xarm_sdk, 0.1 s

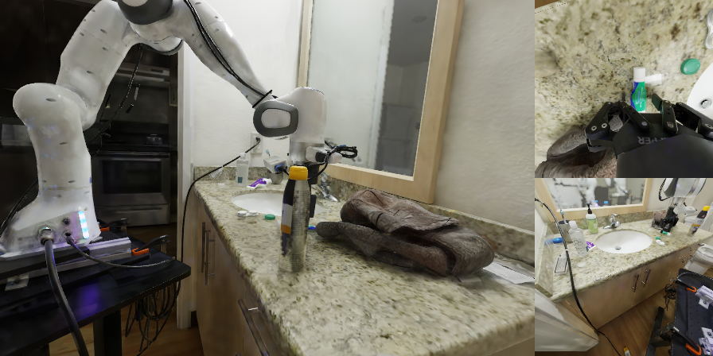R 360 -503 16, 0 1 -100, 72 70 1, 63. Camera -241 -822 242, 80 58 -15, 59 -80 5
arm.set_servo_cartesian([359.7, -503.5, 16.4, 179.7, -0.3, 134.2])
arm.set_gripper_position(607)

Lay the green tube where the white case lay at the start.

arm.set_servo_cartesian([357.7, -501.2, 14.1, 179.9, -0.2, 133.5])
arm.set_gripper_position(604)
